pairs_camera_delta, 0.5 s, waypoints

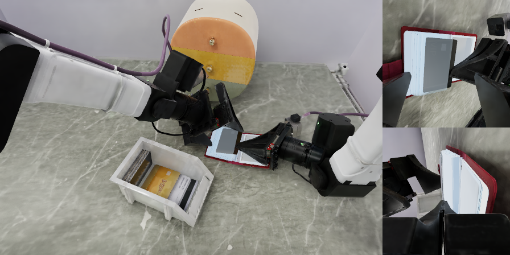R 126 43 595, -77 -29 57, 21 72 66, 0. L 77 15 592, 68 18 71, 71 -38 -59, 91. Camera 501, 3 -66 -75

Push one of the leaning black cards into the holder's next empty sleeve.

R: position x=+4 y=-8 z=-11 rotation rx=+2.0 ry=-2.6 rz=+0.9 grip=-1 | L: position x=+6 y=-15 z=-11 rotation rx=+2.5 ry=+2.3 rz=-1.8 grip=+1
